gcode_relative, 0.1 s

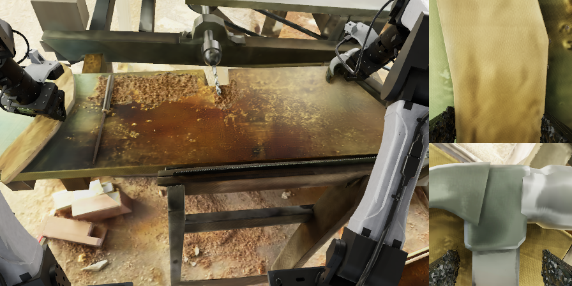R 523 -450 21, 35 6 -94, 51 -85 13, 64. L 414 328 23, 19 -8 -98, -24 -97 3, 61. Camera -68 3 569, 57 -7 -82, -8 -100 3

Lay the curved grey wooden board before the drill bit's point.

T1 G91 G1 X0.0 Y0.0 Z0.0 A0.0 B0.0 C0.0 S63.5
T2 G91 G1 X-1.5 Y-10.0 Z8.8 A-0.1 B0.0 C-2.5 S20.6
